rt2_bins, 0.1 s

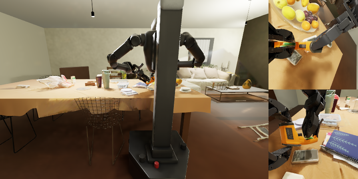R 303 13 145, -10 77 -63, 11 -63 -77, 73. L 345 50 119, -7 -80 -60, -82 39 -41, 10. Camera -1075 246 355, 97 -1 -24, -1 -100 0

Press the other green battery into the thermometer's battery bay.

0 128 128 128 128 128 128 168 129 129 126 132 130 126 255
